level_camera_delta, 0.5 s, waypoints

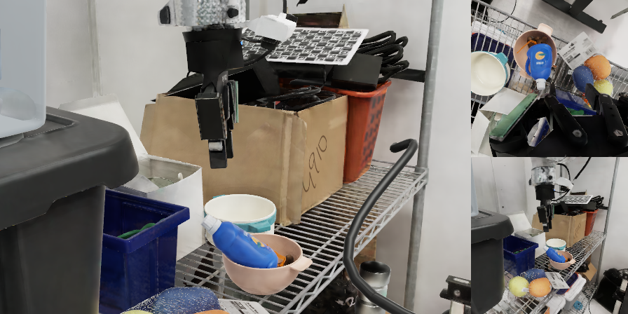R -18 232 742, 7 100 -7, -15 -5 -99, 48. Camera 451, 0 30 95, 100 0 0

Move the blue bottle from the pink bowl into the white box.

R472561554501493501500
